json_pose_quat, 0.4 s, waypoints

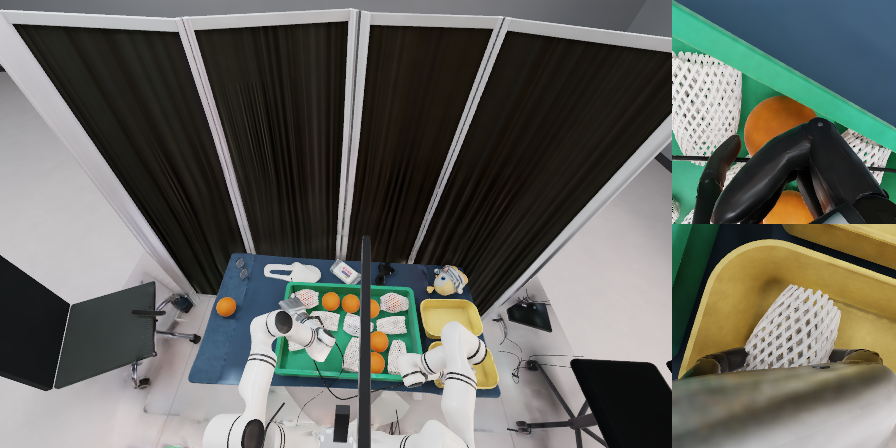R 307 -398 52, 33 13 -94, 36 -93 0, 61, tips -14 87 130, -23 138 141, -26 81 85, -45 81 83, -54 83 61. L 447 205 68, 10 -14 -98, 86 51 1, 79, tips 15 77 134, 28 144 140, 27 81 83, 47 80 82, 56 81 61. Camera -63 30 1229, 67 3 -75, 7 -100 2
{"right": {"position": [0.307, -0.398, 0.052], "rotation": [0.034, -0.967, -0.181, -0.176], "gripper": 0.061, "thumb": [-0.014, 0.087, 0.130], "index": [-0.023, 0.138, 0.141], "middle": [-0.026, 0.081, 0.085], "ring": [-0.045, 0.081, 0.083], "little": [-0.054, 0.083, 0.061]}, "left": {"position": [0.447, 0.205, 0.068], "rotation": [0.078, 0.493, 0.866, -0.039], "gripper": 0.079, "thumb": [0.015, 0.077, 0.134], "index": [0.028, 0.144, 0.140], "middle": [0.027, 0.081, 0.083], "ring": [0.047, 0.080, 0.082], "little": [0.056, 0.081, 0.061]}}

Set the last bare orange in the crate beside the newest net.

{"right": {"position": [0.344, -0.332, 0.123], "rotation": [0.060, -0.921, -0.343, -0.173], "gripper": 0.016}, "left": {"position": [0.450, 0.241, 0.106], "rotation": [0.089, 0.513, 0.853, -0.043], "gripper": 0.086, "thumb": [0.015, 0.078, 0.134]}}
